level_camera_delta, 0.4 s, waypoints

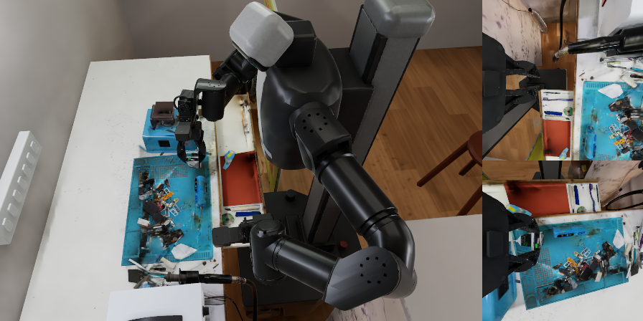R -182 1039 802, -1 97 -25, -100 0 4, 46. L 52 1022 446, -1 98 21, -10 -21 97, 22. Camera 1107, 0 79 61, 100 0 0

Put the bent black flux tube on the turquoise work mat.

R501523499499500500455 L500500500500500500499
